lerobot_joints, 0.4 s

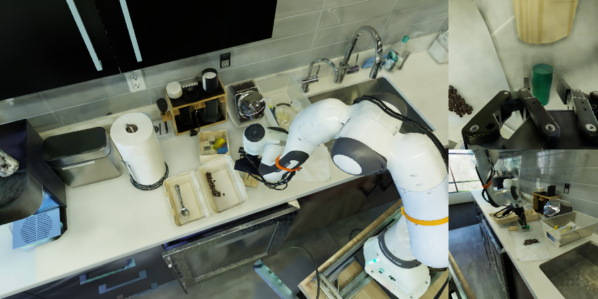R joints 28 38 -16 -119 -24 161 91, 591 106 26, 18 -24 -95, 80 60 0, 45. Camera 74 634 1188, 46 -32 -83, -58 -82 0
{"j1.pos": 28.2, "j2.pos": 37.9, "j3.pos": -15.6, "j4.pos": -118.7, "j5.pos": -23.8, "j6.pos": 160.8, "j7.pos": 91.1, "grip.pos": 51}

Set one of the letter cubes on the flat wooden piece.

{"j1.pos": 28.7, "j2.pos": 32.7, "j3.pos": -14.9, "j4.pos": -121.1, "j5.pos": -24.2, "j6.pos": 158.0, "j7.pos": 89.3, "grip.pos": 52}
